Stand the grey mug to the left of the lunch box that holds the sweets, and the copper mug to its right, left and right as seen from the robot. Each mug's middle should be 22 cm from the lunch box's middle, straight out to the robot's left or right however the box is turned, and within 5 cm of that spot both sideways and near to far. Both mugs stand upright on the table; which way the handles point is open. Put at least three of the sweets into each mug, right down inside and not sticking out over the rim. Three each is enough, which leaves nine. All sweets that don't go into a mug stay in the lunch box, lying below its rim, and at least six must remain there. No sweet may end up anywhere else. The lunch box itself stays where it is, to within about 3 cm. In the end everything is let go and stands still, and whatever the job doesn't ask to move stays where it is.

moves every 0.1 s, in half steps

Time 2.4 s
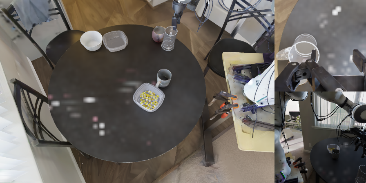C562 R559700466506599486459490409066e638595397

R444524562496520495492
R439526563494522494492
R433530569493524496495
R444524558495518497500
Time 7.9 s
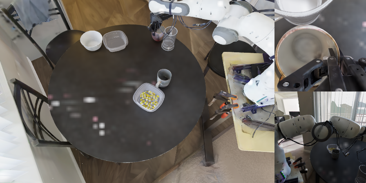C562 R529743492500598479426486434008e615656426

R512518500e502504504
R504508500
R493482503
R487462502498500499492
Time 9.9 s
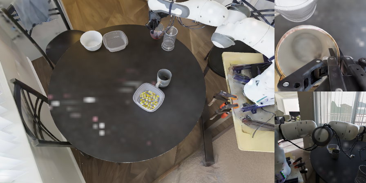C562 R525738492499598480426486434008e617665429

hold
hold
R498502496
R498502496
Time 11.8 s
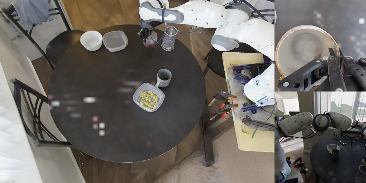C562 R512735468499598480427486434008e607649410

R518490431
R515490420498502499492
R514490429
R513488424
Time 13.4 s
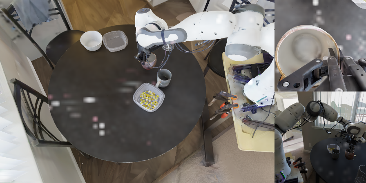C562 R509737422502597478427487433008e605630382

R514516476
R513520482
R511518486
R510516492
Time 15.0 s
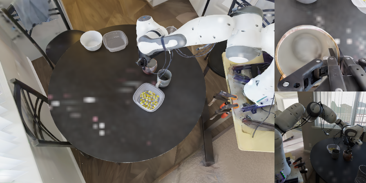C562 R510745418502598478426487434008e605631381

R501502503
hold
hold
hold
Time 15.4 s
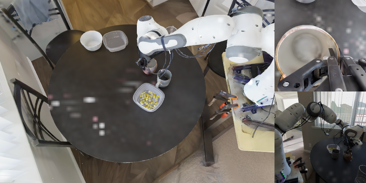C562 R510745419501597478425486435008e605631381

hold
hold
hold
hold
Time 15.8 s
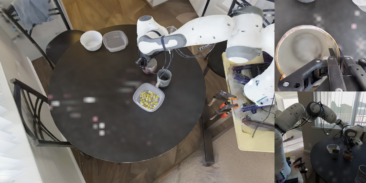C562 R510745419501598478425486435008e605631381

hold
hold
hold
hold
R502500501499500502524
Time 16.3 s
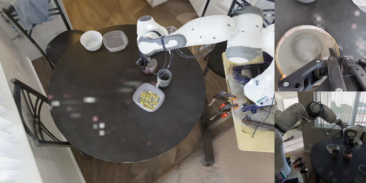C562 R510745419501598478425486435009e605631380

R502500501499500502524
R500500500500500500523
R501500498500500500513
hold
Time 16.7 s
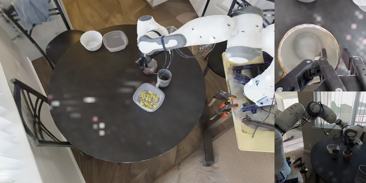C562 R510745419501598478426486435032e605631380

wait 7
R501480503
R501460505
R503420511
R509386517
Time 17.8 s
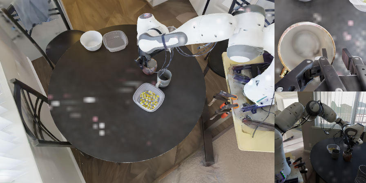C562 R509740420499598478426485435032e606628380

R535368512
R562364502502498497500
R588404485505498496506
R608446471509496496506
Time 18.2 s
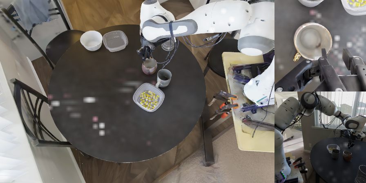C562 R514722421498598480426485434036e613616378

R618480463511496497500
R596498469510496499500
R596502471512494500508
R596498476512494503508
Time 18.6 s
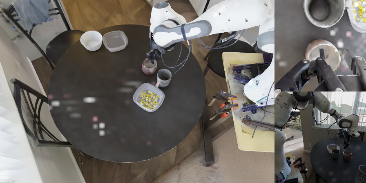C562 R527722416499599485427489432043e622605372

R599494478512494503506e581426490
R581490481510494503500
R573492483508496502500
R562492486508498502500
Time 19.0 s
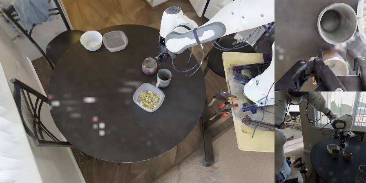C562 R538723413498599490430491429046e630598370

R553494490508498502500
R545496492508500502500
R536494494506502501500
R529494499506502501500
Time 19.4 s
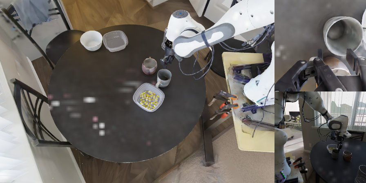C562 R545724411497600492432492427046e635594370

R521494501506504501500
R517494503506504501500
R514496504506504501500
R514496504506504501500
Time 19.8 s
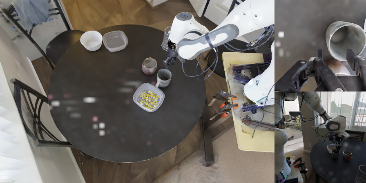C562 R548725409496600494432493427046e638592370

R510494506504504500500
R505492508
R499488509
R496488511
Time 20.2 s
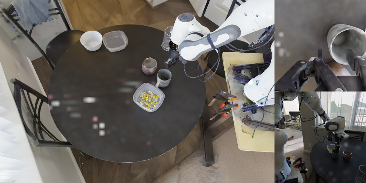C562 R550726409496600494432493427046e639592370

R494488510
R494488510
R493490508
R494492506
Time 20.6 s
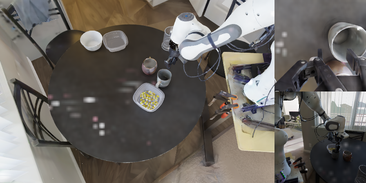C562 R550725410496600495431494428046e639592371

R495496504
R496498502
R495500501
R495500501
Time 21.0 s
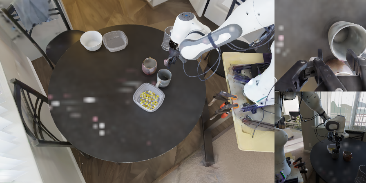C562 R549724410496600495431494428046e639591371

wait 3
R502504501
R502504501
R502504501
R502504501
hold
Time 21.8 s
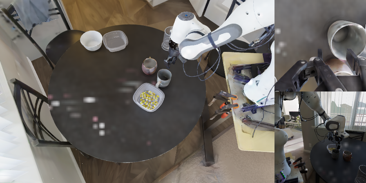C562 R549724410495600495431494428046e639591371

hold
hold
hold
hold
hold
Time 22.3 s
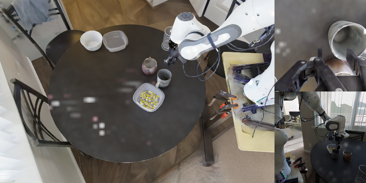C562 R549724410496600496431494428046e639592370

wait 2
R496518500
R491536499
R489560498
R486578496
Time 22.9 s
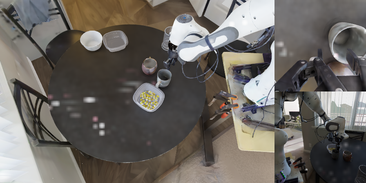C562 R549728409497600495430495429046e636594369

R486588501
R488590504
R489574507501496505500
R489556507501496505500
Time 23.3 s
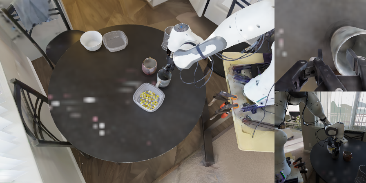C562 R550740409499600495430496429046e629599367

R487532506501496505460
R485514505500498507460
R486504503499498509460
R486502503499498509467
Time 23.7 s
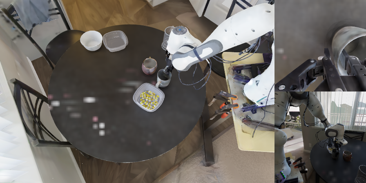C562 R549743409499600496430496429018e626601367

R491502504499498509477
R491502504500498507487
R495502504500498504491
R497502501500498504491
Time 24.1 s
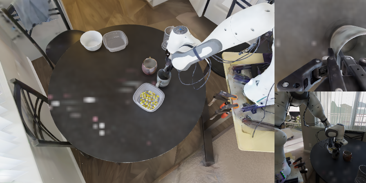C562 R548743410497600496431495428009e626601367

R498502499501500503491
hold
R502502497
R504502498
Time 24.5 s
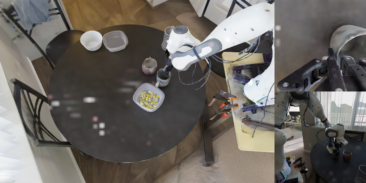C562 R547743410496600496431494428009e627601368

R504502498
R507486497
R507470497501498498491
R507442497
R507414497
R508392495
R513382489
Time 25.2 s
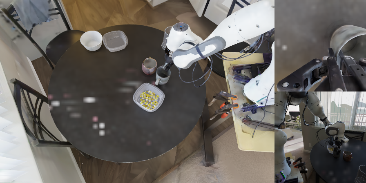C562 R546736411495600498433496426009e629599368

R517406487495504497491
R523436486495504497491
R523462488496504495491
R524476491497504493491
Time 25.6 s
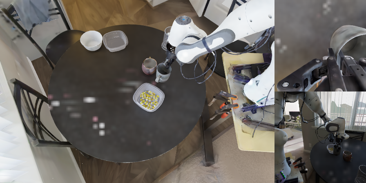C562 R546728410494600497433494426009e635594369

R520480493497504493491
R517478494499504495491
R513478494
R509482493
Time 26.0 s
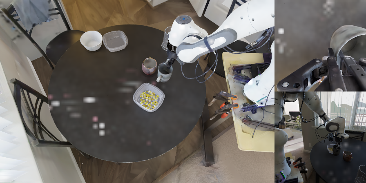C562 R548727410496600497432495427009e636594369

R505488496
R503494499
hold
hold
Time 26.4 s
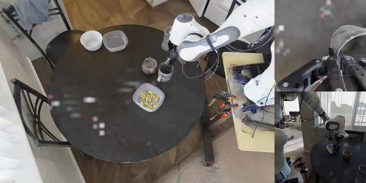C562 R548725409496600496431494428009e638592370

R497504501
R497504501
R497504501
R497504501
R497504501
R496504502
R496504502
R495484497
R494466494
R486456466
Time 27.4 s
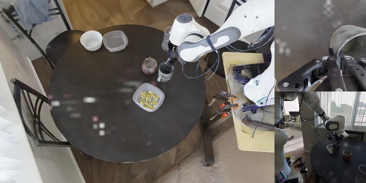C562 R548724409497600497432496427009e638592369

R478450440
R475452425
R474464415
R474474412
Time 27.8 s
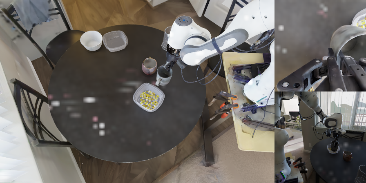C562 R545720398496600497432495427009e641591368

R472484411
R477488433
R476492432
R472494430
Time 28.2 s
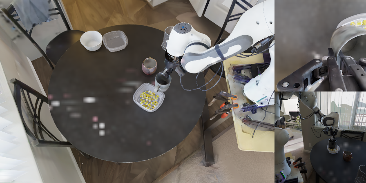C562 R542718386496600496432494427009e642591365

R468494420
R472496434
R468500432
R466502428
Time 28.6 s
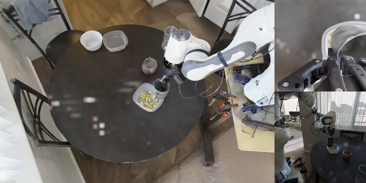C562 R539718375496600496432494427009e642591362

R462502419
R467502434
R465502430
R465504426
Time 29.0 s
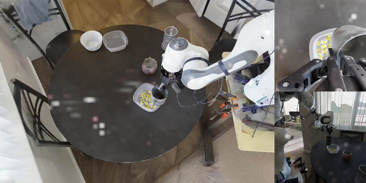C562 R535717364496600496432494427009e641593358

R460502415
R465502430
R464504425e475524476
R463506422e473526475
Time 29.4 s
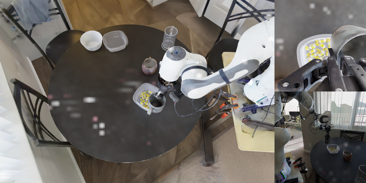C562 R532717353496600497432495427009e639595354

R461504414
R466504433
R463504433
R462504428
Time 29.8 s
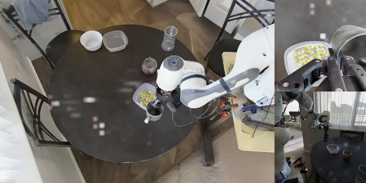C562 R528717342496600496432494427009e637598350

R460504415
R466506428
R467524427
R466540428
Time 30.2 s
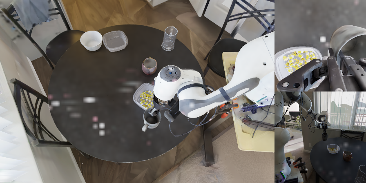C562 R525718331495600497432495427009e634602346

R466550428
R471570443
R475584460
R478586475
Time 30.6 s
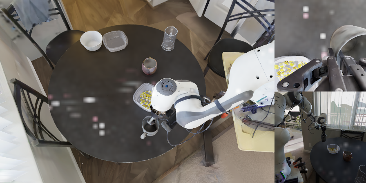C562 R523727324497600498432496427009e631607342

R477578484
R477566488
R477554491493502503491
R479542492493500503491
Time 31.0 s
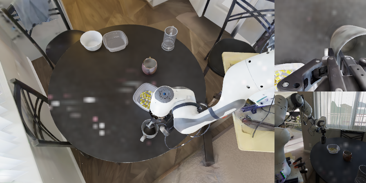C562 R523736323497600499431498427009e627613339

R479534492492500502491
R479530492492500502491
R479528492492498502491
R481522493493498503491
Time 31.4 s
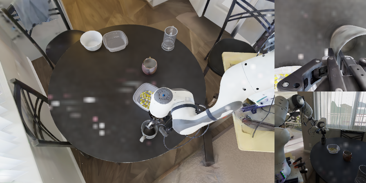C562 R523740323498600499431497428009e626614338

R481524493493498503491
R484524492493498503491
R484522492493498503491
R484518492495498501491
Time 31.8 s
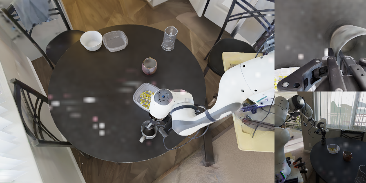C562 R523742323497600499430497428009e625615338

R484514492495496501491
R484512492492498502491
R484510492492498502491
R485510493492498502491
